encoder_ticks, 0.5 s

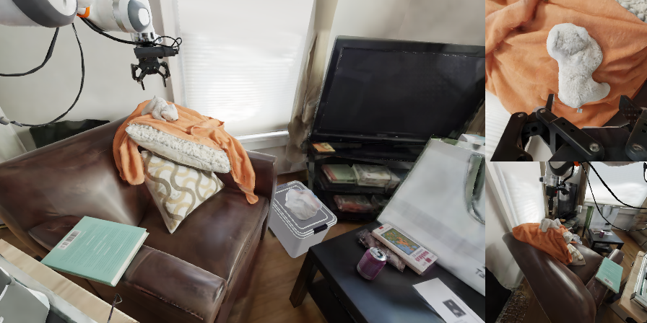R joints 20 45 1 -57 1 111 -37, 744 293 553, 13 6 -99, -83 55 -7, 89. Camera 36 -416 752, 80 30 -52, 38 -92 5
2279,2560,2064,1394,2057,3308,1632,89

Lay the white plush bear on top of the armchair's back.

2278,2596,2062,1373,2053,3370,1629,89
